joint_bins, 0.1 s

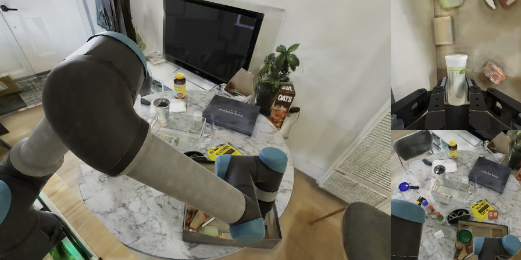R joints -233 -44 89 -134 -105 -176, 463 -503 49, -22 -15 -96, 81 52 -26, 26. Camera 122 -470 729, 60 41 -68, 60 -80 4

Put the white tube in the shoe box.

128 128 128 128 128 128 120
